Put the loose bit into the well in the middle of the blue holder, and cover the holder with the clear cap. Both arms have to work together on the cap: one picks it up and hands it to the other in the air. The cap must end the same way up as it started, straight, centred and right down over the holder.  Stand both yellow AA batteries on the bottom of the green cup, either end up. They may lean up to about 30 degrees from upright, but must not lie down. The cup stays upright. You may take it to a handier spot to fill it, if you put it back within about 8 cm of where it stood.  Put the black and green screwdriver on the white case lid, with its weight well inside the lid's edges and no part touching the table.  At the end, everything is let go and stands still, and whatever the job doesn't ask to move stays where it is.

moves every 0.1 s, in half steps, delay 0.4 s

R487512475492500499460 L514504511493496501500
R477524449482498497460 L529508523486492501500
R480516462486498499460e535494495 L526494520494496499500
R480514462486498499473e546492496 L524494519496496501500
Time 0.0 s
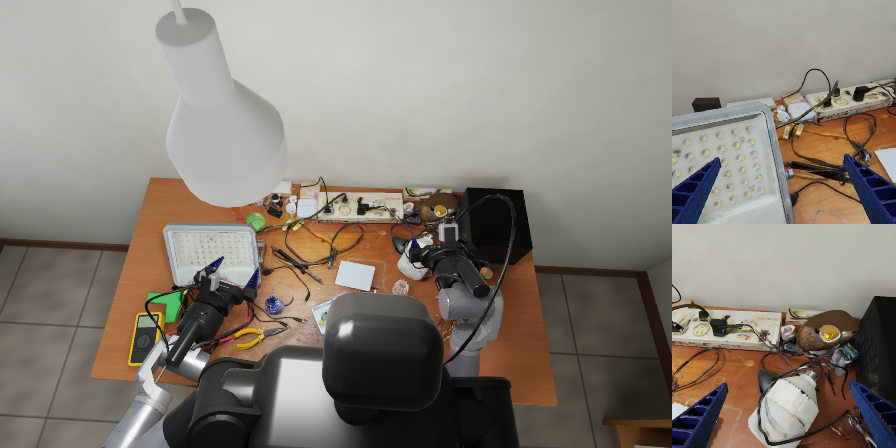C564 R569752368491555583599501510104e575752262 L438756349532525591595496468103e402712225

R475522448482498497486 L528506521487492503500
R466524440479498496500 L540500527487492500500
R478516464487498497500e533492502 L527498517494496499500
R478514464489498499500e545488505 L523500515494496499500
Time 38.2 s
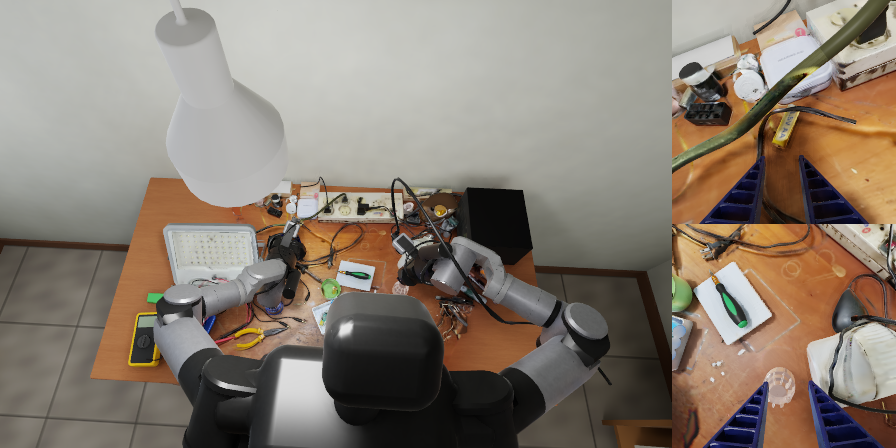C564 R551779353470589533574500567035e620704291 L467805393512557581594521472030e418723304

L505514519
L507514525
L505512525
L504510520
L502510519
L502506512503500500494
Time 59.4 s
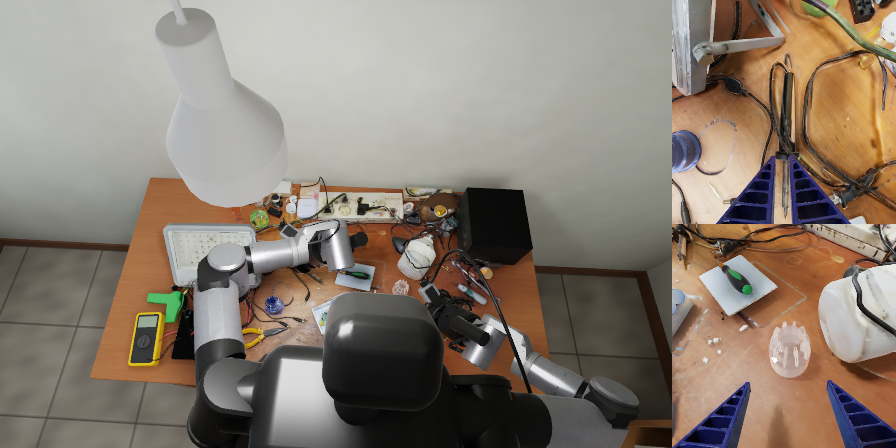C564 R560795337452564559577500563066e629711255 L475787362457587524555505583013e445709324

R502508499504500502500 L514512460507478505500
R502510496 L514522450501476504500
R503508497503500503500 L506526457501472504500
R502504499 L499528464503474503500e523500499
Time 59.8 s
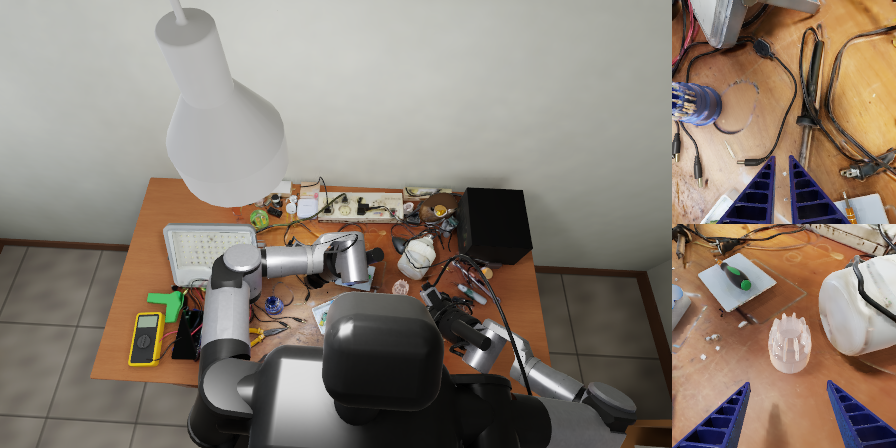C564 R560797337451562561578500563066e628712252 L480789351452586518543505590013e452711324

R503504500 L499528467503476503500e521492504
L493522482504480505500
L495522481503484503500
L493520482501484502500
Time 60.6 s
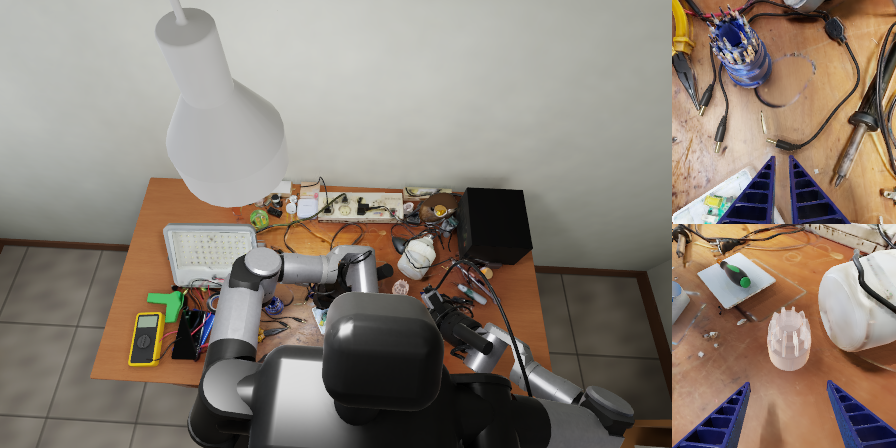C564 R560799336450560562578501563066e627714251 L481798338444583505511502599013e460713323

L498506494498496501500
L495510494498494501500e511486504
L498508494e512482506
L497504503504496502500
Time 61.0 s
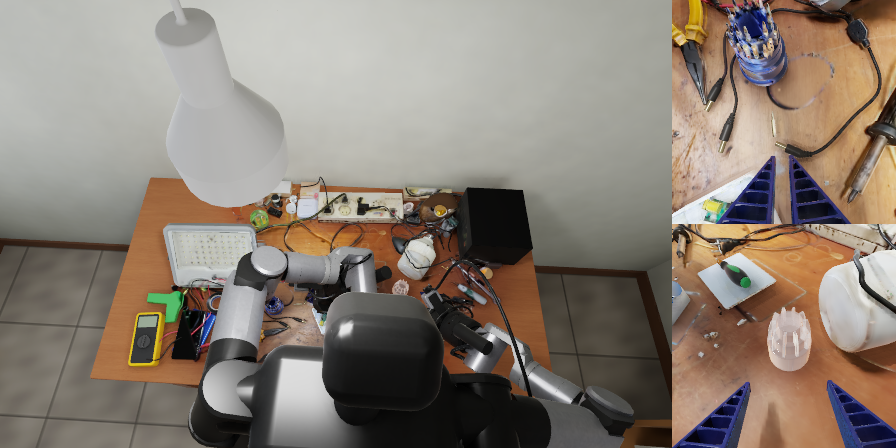C564 R560799336449560562578501563066e627714251 L480801336443582501503500600013e462711324

L497506497501494502500
L496508493500494500500
L496508493
L499506496e508490504
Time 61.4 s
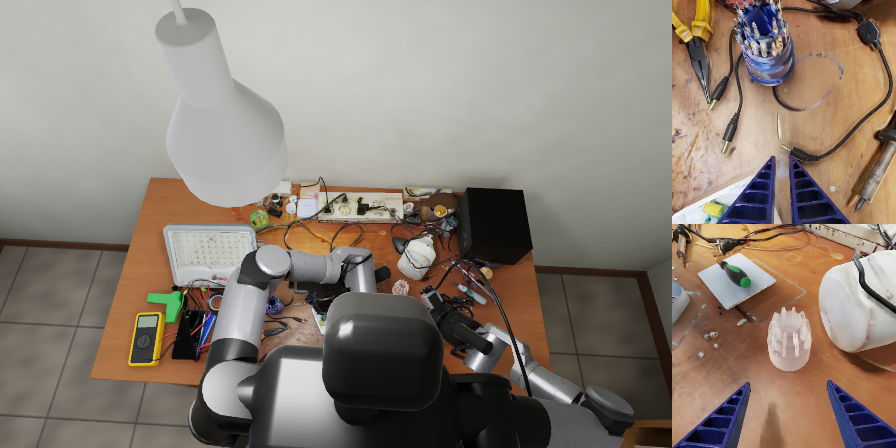C564 R560799336449560562578501563066e627714251 L480802335443582499499501600013e464710324

Le510488502
L498498504
hold
hold
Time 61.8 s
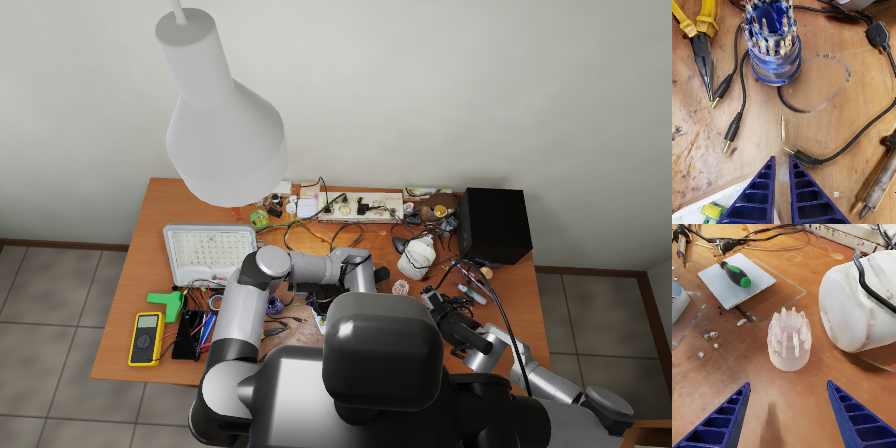C564 R560799336449560562578501563066e627714251 L479804334443582497496500600013e464710324

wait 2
R487516516502502499500 L494510502500496500500
R474532534 L487520503
R468536539 L481524502
R473536540499502498500 L483522501500498503500
R478532530 L484518503
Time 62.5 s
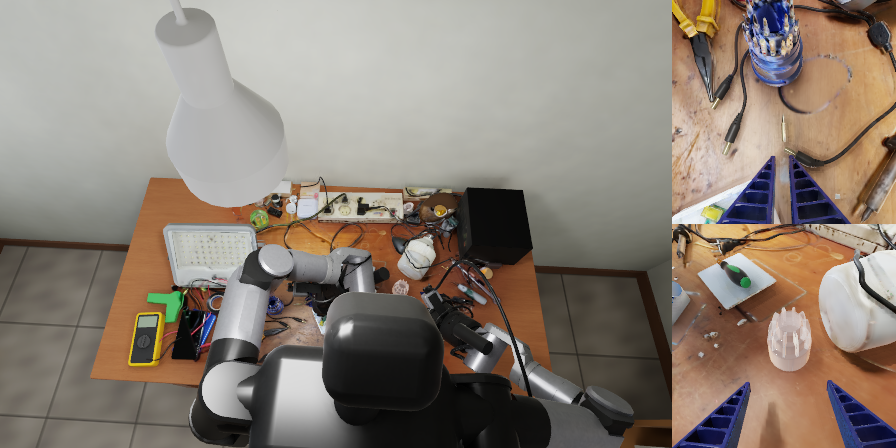C564 R560800337450560562578500563066e627715252 L479804334443582497496500600013e464709324

R485524525 L489518499
R493514513499500498470 L493510498
R498504504500500500470 L497504500
R502502499500500500481
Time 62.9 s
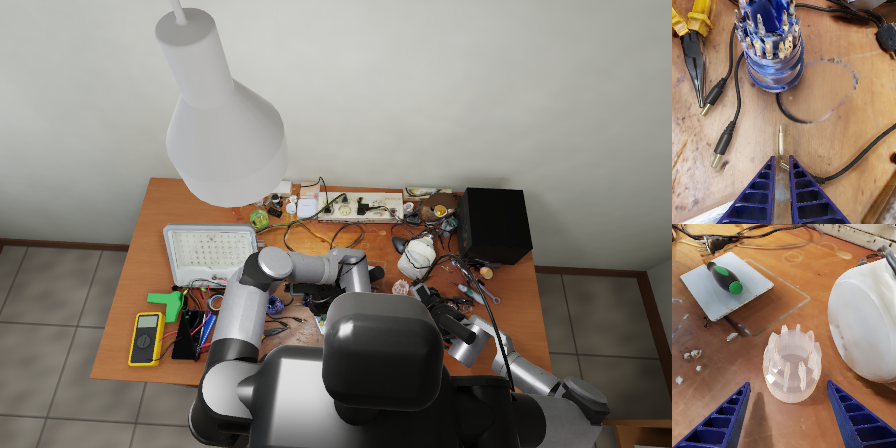C564 R554806344451560563579500562066e622723257 L476808334442581496493500600013e463711323

R502502499500500500487
R502502499500500500487
R502502499499500498487
L500500500500500500487
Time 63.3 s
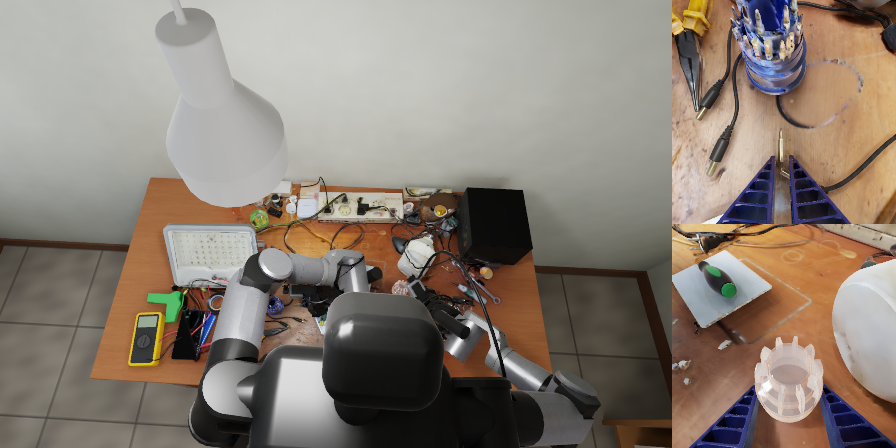C564 R552809347451560563579500562049e620726259 L475810334442581496493500600013e463712323

L500500500500500500487
hold
hold
hold
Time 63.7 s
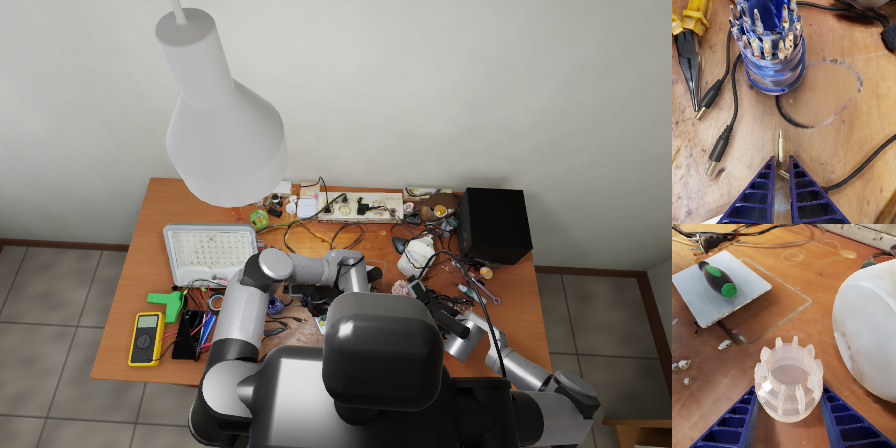C564 R552809347451560563579500562049e620726259 L475810334442581496493500600008e463712323

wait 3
R500482497 L492474499502500490498
R498462494 L484446500503498482498
R487432493 L481436502506496472498
R477416491 L487444493507496464498
R475424492 L484452490507496461498
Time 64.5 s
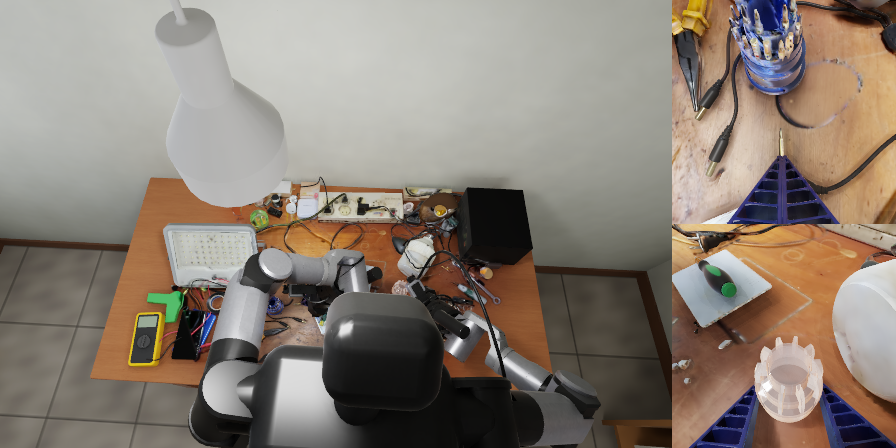C564 R552809346451561563579500562049e620725259 L474809334443582496493500600003e461711323

R477440493 L487456490507496461498
R487466497 L486460489507496461498
R494484502 L486462489507496461498
R498494504 L486464489507496461498e390472432
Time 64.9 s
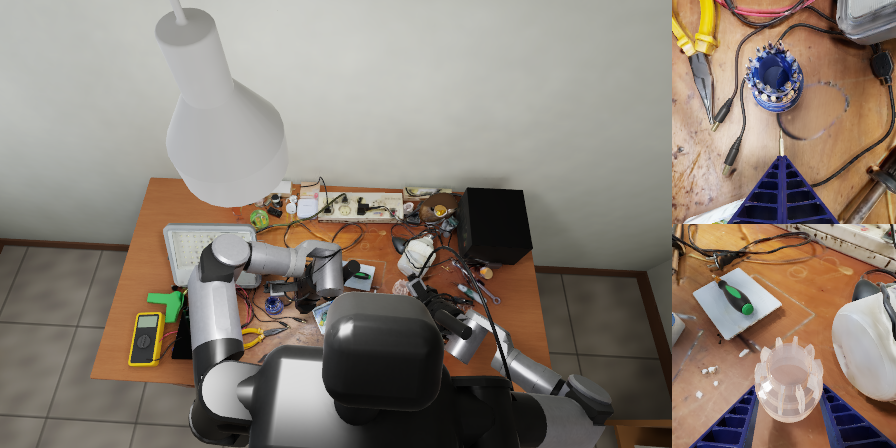C564 R551797343452562562579500561049e623721257 L470798334461592498489497599003e440699325

R498494504 L484466490508494462498e398472423
R498494504 L482470491507494464498
R497494505 L481472492507496464498
R497494503 L481478495507494461498
